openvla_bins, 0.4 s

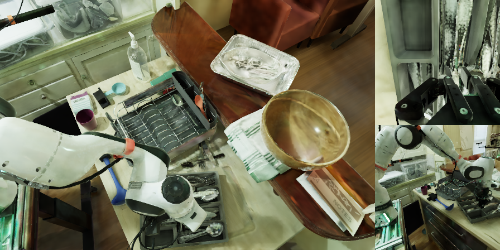R -27 326 870, -1 50 86, -9 -86 50, 21. Camera 960, 1 -50 -86

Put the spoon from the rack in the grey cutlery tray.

126 80 84 136 139 138 63
